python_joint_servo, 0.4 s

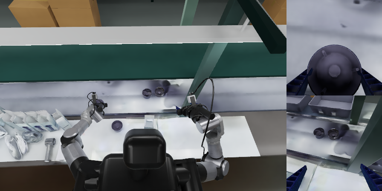R joints -18 -46 -27 -132 -59 90 -81, 439 -313 345, 78 23 -59, 26 -96 -2, 103. L joints -58 47 -63 -57 34 35 28, 618 324 72, 70 12 -70, 17 -98 1, 86. Camera -100 -6 1321, 54 -3 -84, -4 -100 2
right.servo_j([-0.314, -0.805, -0.472, -2.295, -1.038, 1.578, -1.415])
right.gripper.move(0.103)
left.servo_j([-1.006, 0.823, -1.102, -1.001, 0.596, 0.618, 0.494])
left.gripper.move(0.086)

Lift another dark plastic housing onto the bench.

left.servo_j([-0.985, 0.846, -1.097, -1.060, 0.562, 0.640, 0.458])
left.gripper.move(0.082)
